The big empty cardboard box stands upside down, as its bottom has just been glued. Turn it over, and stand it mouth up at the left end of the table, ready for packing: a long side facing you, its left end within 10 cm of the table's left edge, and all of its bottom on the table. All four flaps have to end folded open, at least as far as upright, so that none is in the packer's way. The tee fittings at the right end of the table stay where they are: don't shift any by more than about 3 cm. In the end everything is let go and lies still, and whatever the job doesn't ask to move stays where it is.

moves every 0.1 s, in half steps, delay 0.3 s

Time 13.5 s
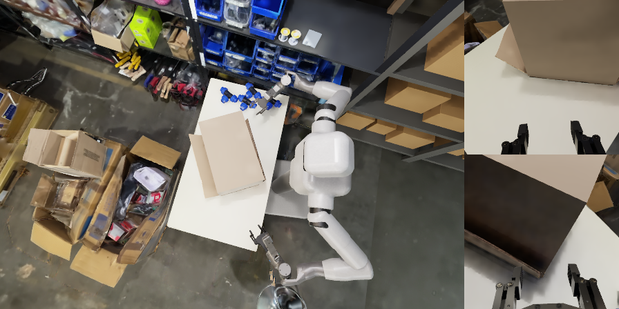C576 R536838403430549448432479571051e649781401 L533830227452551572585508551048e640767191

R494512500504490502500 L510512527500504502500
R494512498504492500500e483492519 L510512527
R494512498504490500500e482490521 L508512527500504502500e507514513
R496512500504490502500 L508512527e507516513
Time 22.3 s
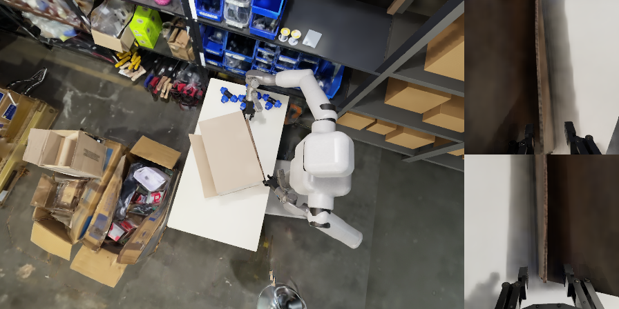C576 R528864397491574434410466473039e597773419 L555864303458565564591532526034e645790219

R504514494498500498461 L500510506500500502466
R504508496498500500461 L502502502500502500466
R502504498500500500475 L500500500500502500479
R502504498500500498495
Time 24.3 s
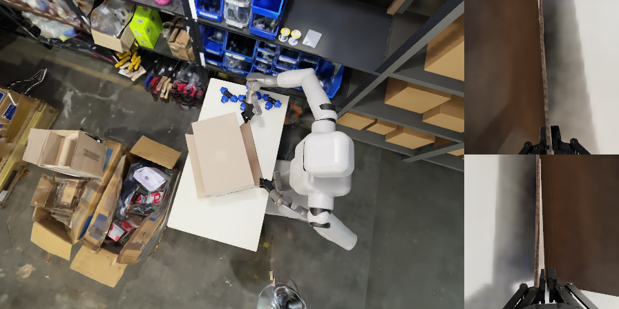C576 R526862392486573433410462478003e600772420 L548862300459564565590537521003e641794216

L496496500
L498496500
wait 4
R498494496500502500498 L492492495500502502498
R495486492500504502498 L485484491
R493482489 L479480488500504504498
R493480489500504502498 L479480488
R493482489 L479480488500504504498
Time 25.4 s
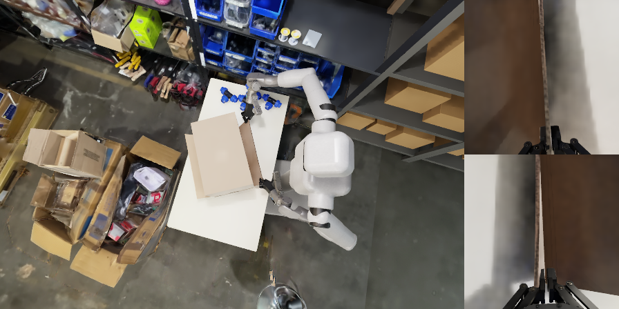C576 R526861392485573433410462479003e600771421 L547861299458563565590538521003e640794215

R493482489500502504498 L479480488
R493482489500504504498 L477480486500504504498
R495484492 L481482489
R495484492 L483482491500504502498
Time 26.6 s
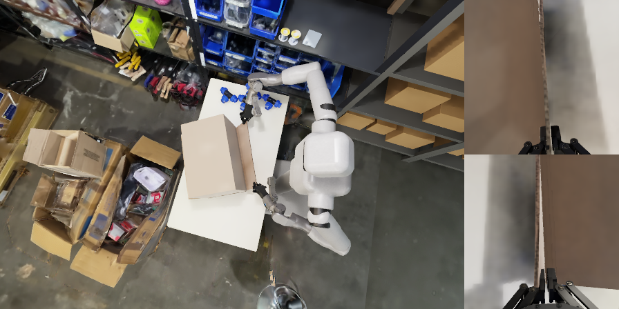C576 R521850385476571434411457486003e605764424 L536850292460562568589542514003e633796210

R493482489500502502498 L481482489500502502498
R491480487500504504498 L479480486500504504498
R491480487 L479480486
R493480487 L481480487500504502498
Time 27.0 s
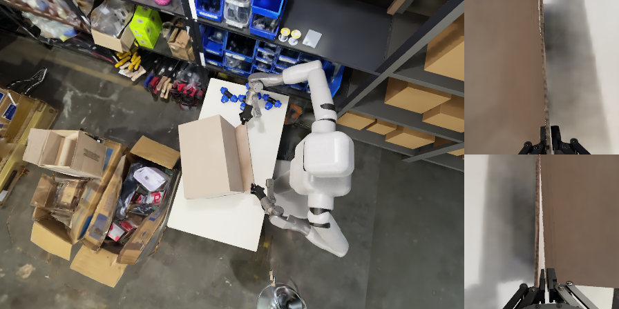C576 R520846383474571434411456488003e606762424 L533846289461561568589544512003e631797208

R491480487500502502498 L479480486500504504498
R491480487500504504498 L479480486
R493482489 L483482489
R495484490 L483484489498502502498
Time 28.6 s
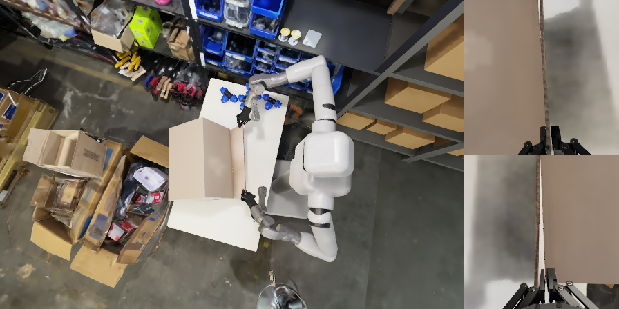C576 R513832374465569437413451495003e609755426 L519831279463559571587549505003e618800202

R491484483 L477486482e472490474
R491482483500502502498 L477484482500502502498e472486470
R493484485 L481488485
R493484485500502502498 L481486487500502502498
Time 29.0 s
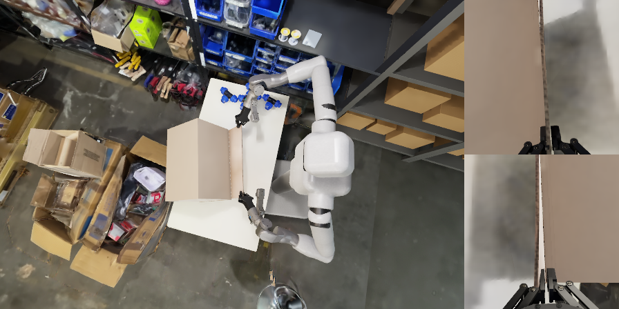C576 R511828371462568437414449497003e610755426 L515827277463559572586551503003e614800200

R493482485 L479484484
R491480483500502504498 L477482484500502502498e474484476
R491480483 L479482482e474480470
R491480483500502502498 L479484482498502502498
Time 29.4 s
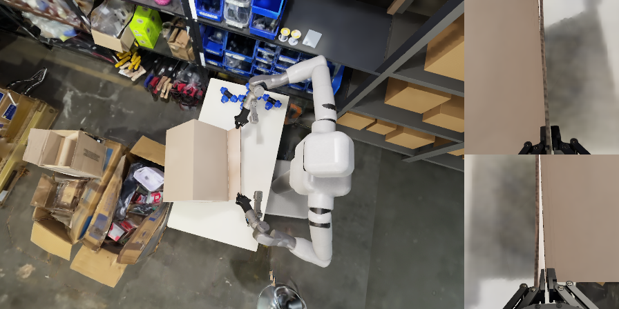C576 R509825369460568438414449499003e610755426 L511824274463558573586552502003e610798196

R491480483 L479484484
R491480483500502502498 L479484482500502502498
R493482485 L481486485e482480477
R493482485500500502498 L483484485500502502498e480474472
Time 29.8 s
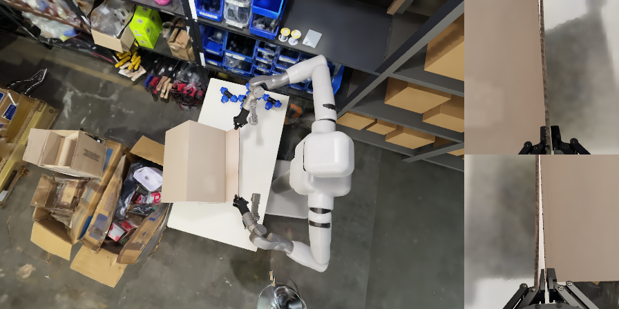C576 R507821366458567439415447500003e610755426 L508820272464558573585553500003e605796192

R493480485500500502498 L483482485
R493478483500502502498 L481480483498502502498
R495476484 L481480483
R495476484500502502498 L481480483500502502498e480474476
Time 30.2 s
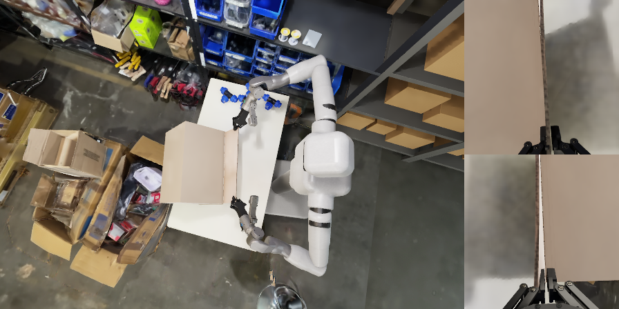C576 R505817364456567439416446501003e609754426 L505817269465557574584554499003e601793189

R495476484 L481480483e480468472
R495476484500502502498 L483480483
R495480486 L485484485500502502498
R499478486 L487482487
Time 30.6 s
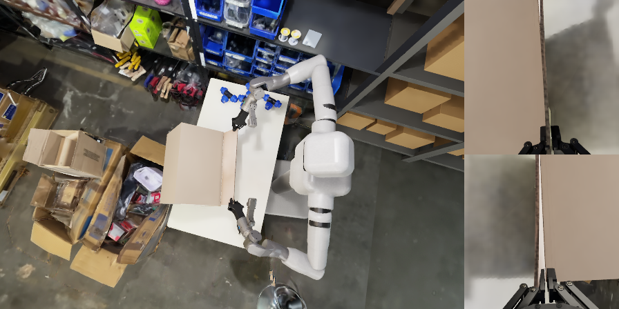C576 R504813361454566440416445503003e609754426 L501812266465557575584555497003e598790186

R501474486 L489478485e484468479
R503470484500502500498 L489474485498502500498e484460475
R505470484 L491476483
R503472486 L491476485
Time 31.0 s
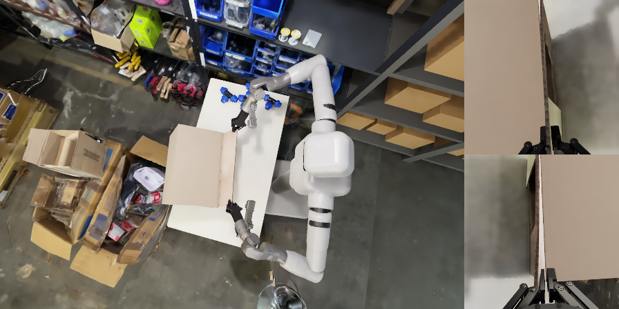C576 R503809359453566441417445504003e609754426 L499808264466556575583556496003e595787183

R503470486500502502497 L491476485500502498498
R503470484 L489474485e487462481
R501474488e500506500 L491478487e492458479
R505476488500500500498e500506500 L497480488
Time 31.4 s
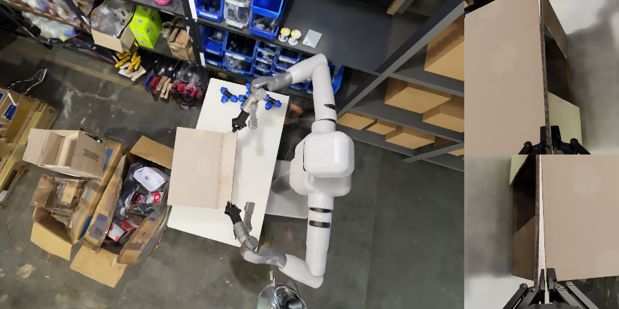C576 R504804357452566442417445506003e609753426 L498803262468557576583555494003e592781180

R509476487 L499482486498502498498
R511472485500502498498 L499478486
R509470487 L499474486e497468486
R509470487 L499472486500502498498e497462486
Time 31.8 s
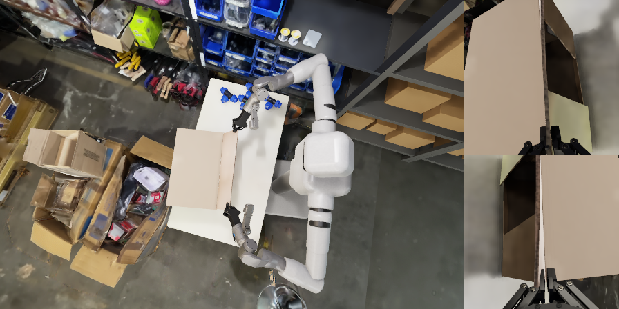C576 R505799355451566443417445507003e610752426 L497798260469557576583555493003e591775177

R511472487498500498498 L499476486
R511472487 L499478486
R507472488 L499478488
R509474489500502500498 L501478488500500498498e499468490
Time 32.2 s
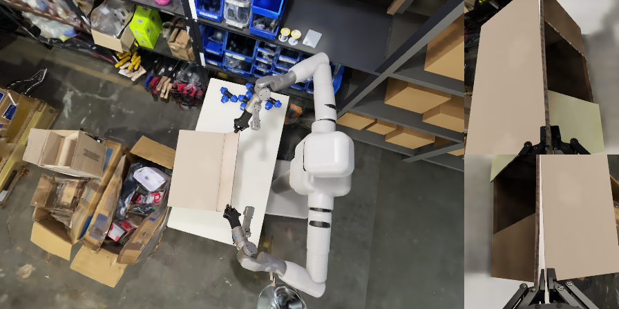C576 R506793352452567443416446508003e610750427 L498793258471557577584554491003e590770175

R513474489 L503476488e499462488
R513472489500500498498 L503476488498502498498
R513472489 L505476488
R513470487500500500498 L503474486500500498498
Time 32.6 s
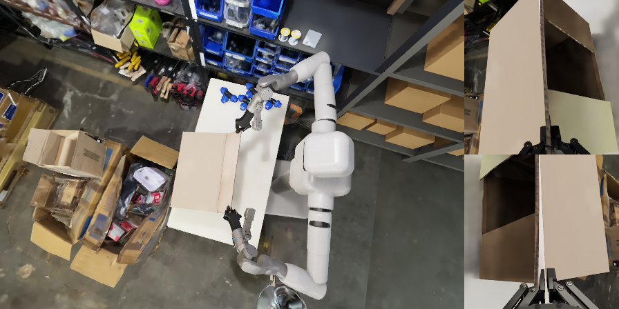C576 R508789350452567444416447510003e611749427 L499788256472558577584553491003e590767174

R513470487500502500498 L503474488
R513470489500502498498 L503474488500500498498e500478494
R511474491 L503476490e500474494
R511474491 L503476490498500498498
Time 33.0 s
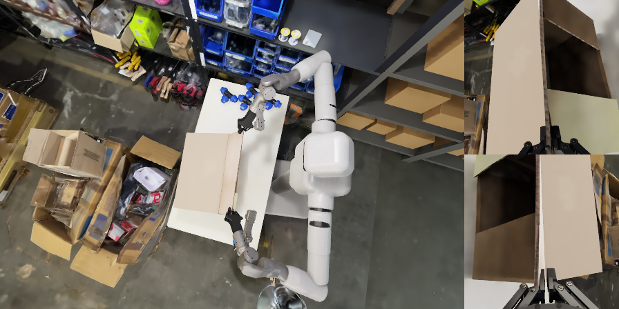C576 R511785349452568444415449510003e611748427 L500784255474559577585552489003e590765173

R515474491500500498498 L507478490
R517472491 L509476491500500496498
R517472491498500498498 L507474490
R515472491 L507472490500500498498
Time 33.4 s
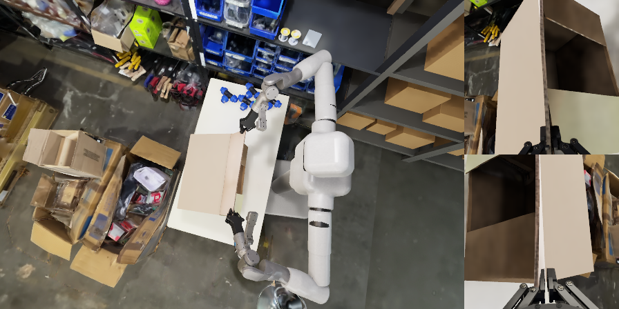C576 R514779347453569445414451512003e611746427 L502779253476559577586550488003e590761172

R515470491500500498498 L507472490e502480496
R517470491 L507472490500500498498e502478496
R513476491 L505476490
R506486494 L500486494
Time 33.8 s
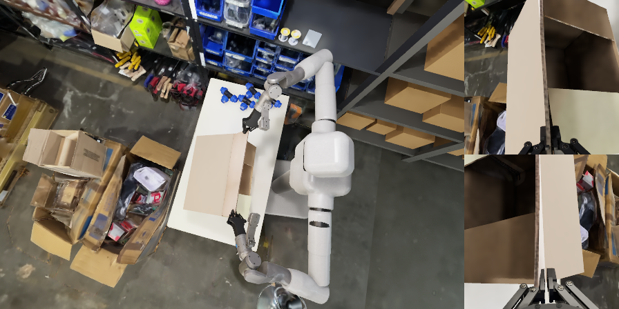C576 R517775345454569444413453512003e612745427 L505774252478560577587548487003e590761172

R502492496 L496494496
R500496498 L496496498
R500496498 L496496498
R500496498 L496496496
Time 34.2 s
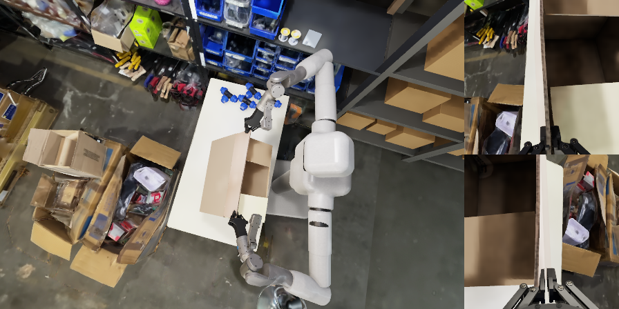C576 R519771345455570445413453513003e612745427 L506771251479561577587547487003e590759172

R500496498 L496496496
R500496498 L496496498
L496498498
hold
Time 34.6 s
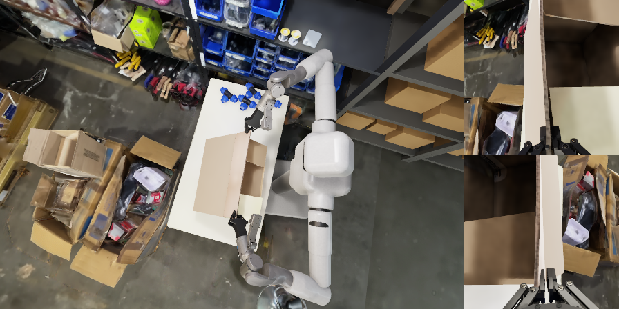C576 R519771345455570445413453512003e612745427 L506771251479561577587547487003e590759172

hold
hold
hold
hold
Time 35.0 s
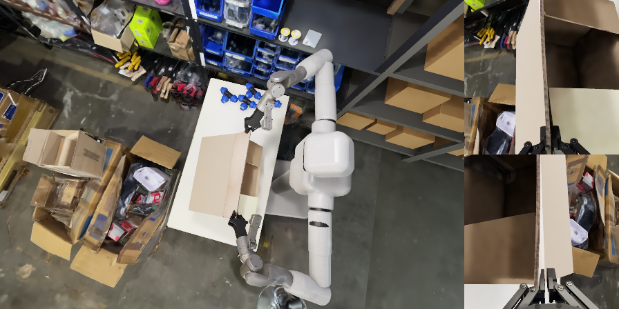C576 R519771344454570445413453512003e612745427 L506771251479560577587547487003e590759172

hold
hold
hold
hold
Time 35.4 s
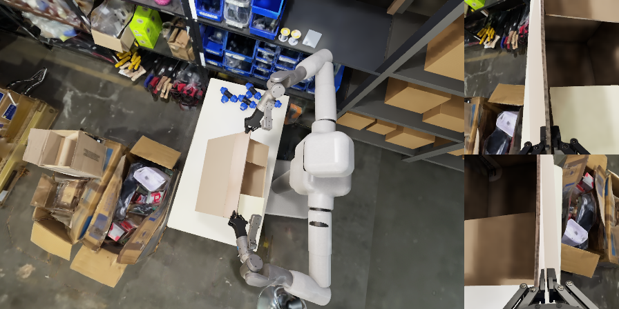C576 R519771344454570444413453512003e612745427 L506771251479560577587547487003e590759172

hold
hold
hold
hold
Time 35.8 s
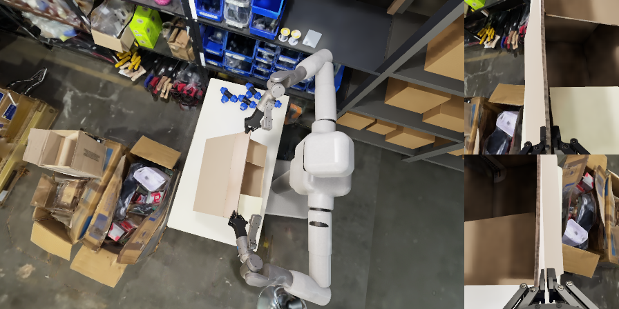C576 R519771344454570444413453512003e612745427 L506771251479560577587547487003e590759172

hold
R490504503498502496498 L490502503500500498498
R478506504 L478506504498500494498
R471508506498500494497 L473508506498502494497
R471508508498500494497 L475510506498502494497
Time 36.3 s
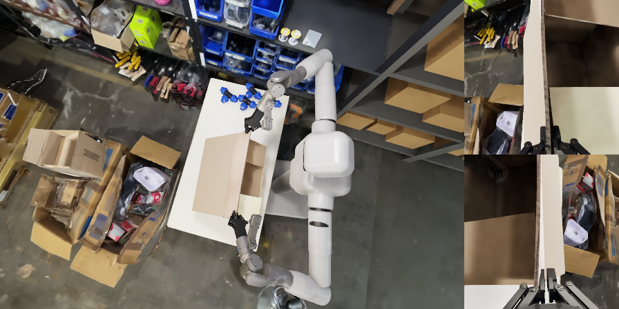C576 R519771344455570444413453512003e611746427 L505771251479560577588547487003e589758172

R469506508498502494497 L475512506500500494497
R469506508 L475512506500500494497
R469508508498502494497 L475512506498500494497
R477506506 L483508507498502494497
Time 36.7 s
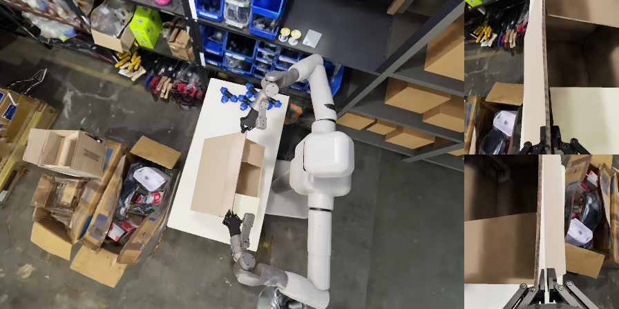C576 R515772345457571444411456512003e604753426 L500771252481562576589544487004e585751171

R476504504e484494499 L482508505
R471504506e484492499 L478508504
R469506506 L478510504
R470506504 L478510502
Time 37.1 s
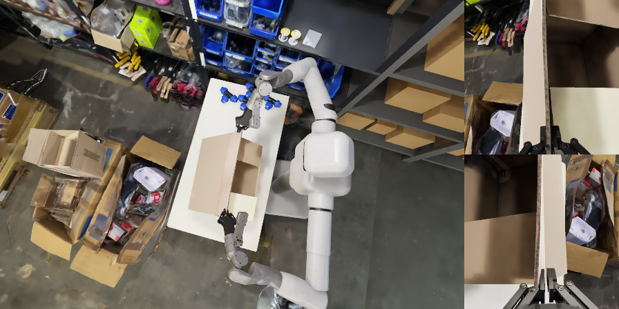C576 R509773346459572444410459513003e597757425 L494773253483562576590541487004e580742172

R470506504 L478510502
R469506506 L476510504
R469506506e482490497 L476510504
R476504504e488484499 L484508503
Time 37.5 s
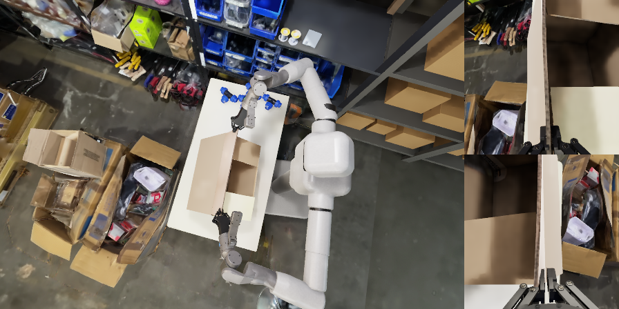C576 R504774347459572444410459513003e593756424 L489773253483562576590541487004e576737173

R480506503500502502497 L486510501500502500497
R478508500502502504497 L480512499500502502497
R476510498502502504497 L476514496502502502497
R476512496500504504497 L476516496502502502497
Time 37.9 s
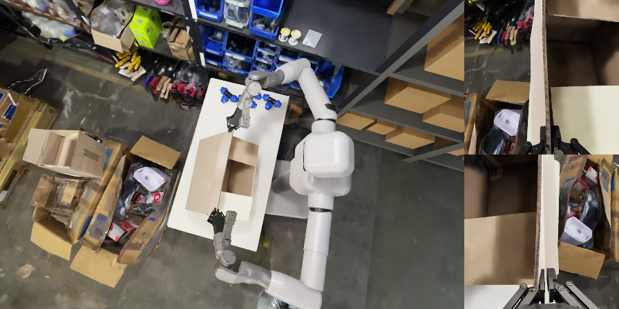C576 R498775347459572444410459513003e589756423 L483774254483562576590541487004e571732176

R476512496500504504497 L476516496500502502497
R478514498e492494499 L478514496500502502497
R478514498502502504497e492494499 L478514496500502502497
R484510499 L484512499
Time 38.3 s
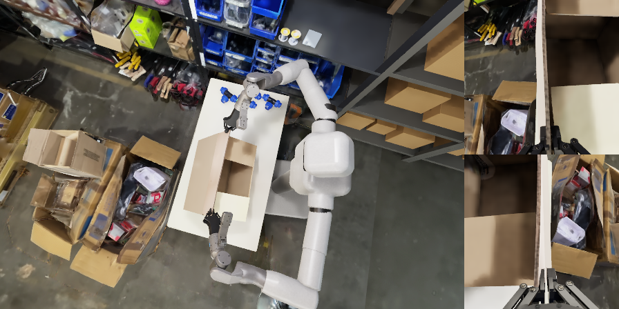C576 R493776346456571445411456514003e587757422 L478776253482561577588545486004e567730178

R484512497502502504497 L484514497502502502497
R480516495502504504497 L480516495502504504497
R481518493502504504497 L481518493502504504497
R482520493502504504497 L481518493502502504497e484514505
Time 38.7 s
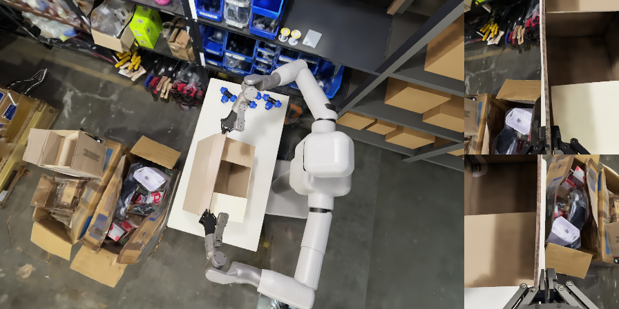C576 R490777346454570445413453514003e585756422 L474777253481561577587546485004e564728179

R482520493502502506497 L481518493502502504498e484516505
R482522493502502506497 L481518493502502504498
R482522493502502504497 L479518492500502504498
R486518495 L484514495
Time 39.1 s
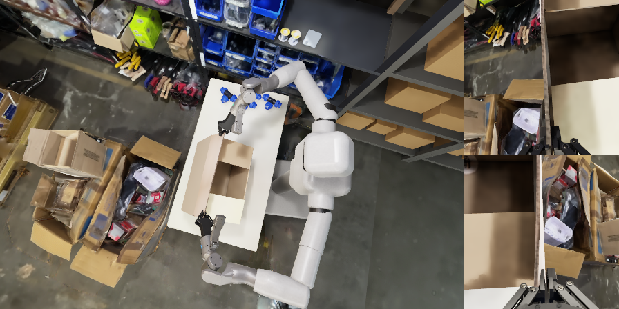C576 R486779344450568447415450516003e584758421 L469779251479559578585551484003e560729181

R490520493502502504497 L489518491502502504498
R493526489502504506497 L491524487504502506498e494522498
R495530486502504506497 L491528485502502506498e494524498
R495532486502502506497 L491528485502502504498
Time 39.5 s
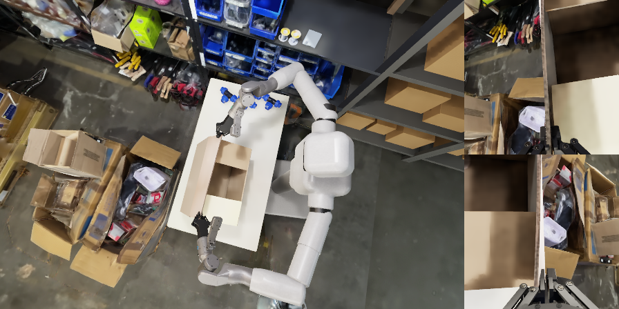C576 R483782342446566448418446516003e582760420 L464782249478558579582554483003e557730183

R495532486502502506497 L491528485502502504498
R495532486504502506498 L491530485502504506498
R495530486504502506497 L491530485502504506498
R497526492 L495524490
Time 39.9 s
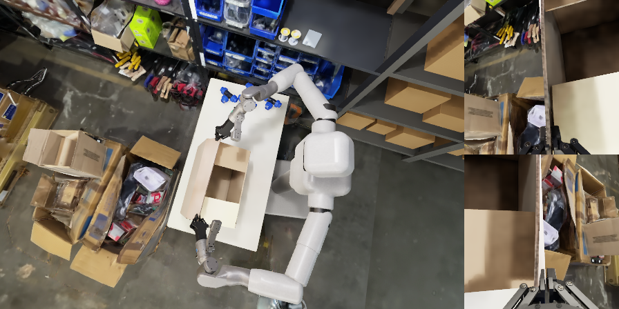C576 R481786339441563449422440517003e583762419 L461786247475555580578560483003e555733183

R499528492502502502497 L499524490500500502498
R497530490502502504497 L497528488502502504498
R499534486502502506497 L499532486502502504498
R499536486502502506497 L497536486502502504498
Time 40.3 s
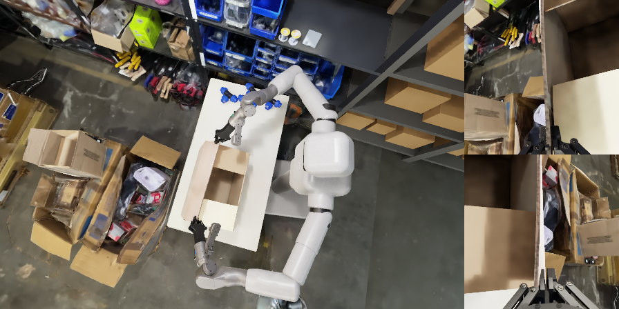C576 R479789336438561451425436517003e582764419 L458790245474553581575564483003e553735184

R501536486504502504498 L499536486502502504498
R499536488504502504498 L499536486502502504498
R499534488502502506497 L499534486502502504498
R501528492 L501528490
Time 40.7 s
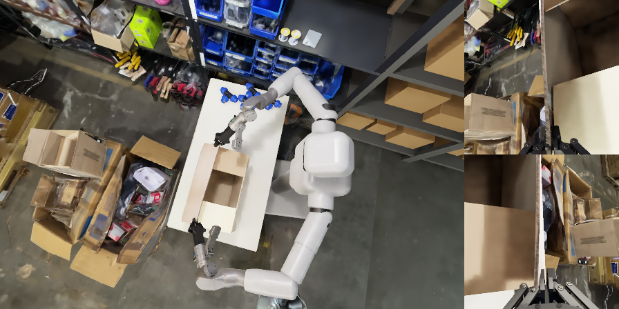C576 R478794334434558452429432517003e583767418 L456794242472550582571568483003e552737185

R501530492502502502498 L501530490500500502498
R497532492504502504497 L499532490500500504498
R499536490502502504498 L499534488500502504498
R499536492502502504498e505526490 L501534490502502504498
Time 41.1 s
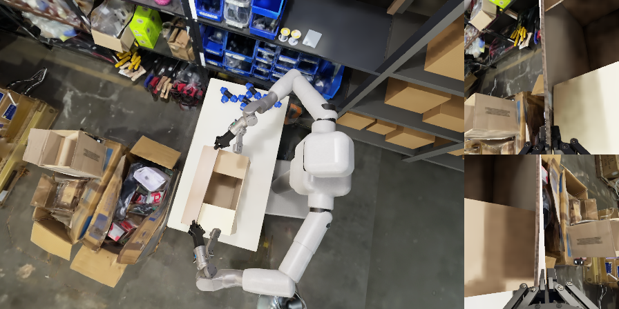C576 R478799331431555453432429517003e583770417 L455799240470548583568571483003e550739186

R498536494504502504498 L501536490
R499538492502502504497 L501536490502502502498
R496536494502502506498 L499534490502502504498
R498530496 L501528492
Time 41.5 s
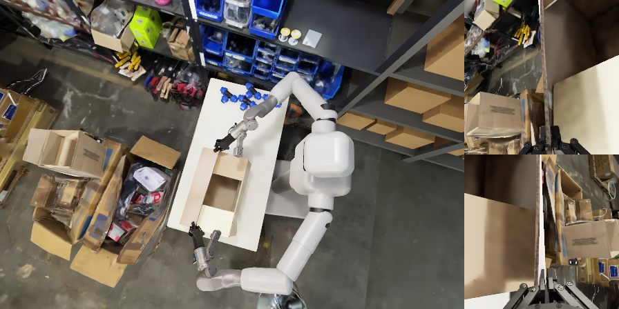C576 R477803329429553454435426516003e582773415 L454803238469546583565574483003e548742187

R500520500502502500524 L504518498500500500524
R500510504502502500524 L504510500500500500524
R498506506502500500517 L510508503500502498517
R498506506 L512510503
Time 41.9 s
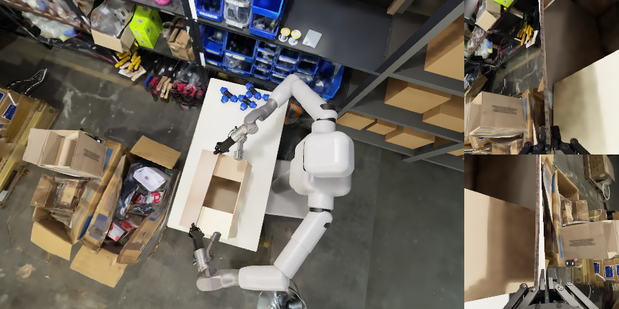C576 R477808327426551455437424516005e583776414 L452808236467544584562577484006e546745189

R497506508 L510510503
R495504508 L510510503
R498504506 L508508503
R489496507500502500540 L509500491498502498530
